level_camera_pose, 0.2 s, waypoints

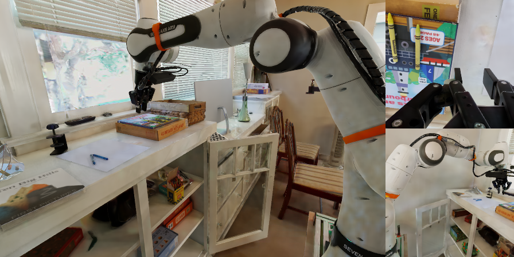R -228 147 806, -23 96 18, -45 6 -89, 34. Camera 294, -1 29 96, 100 2 0
R443537451477596518455506411034

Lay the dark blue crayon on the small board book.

R437540438481596519452508413035
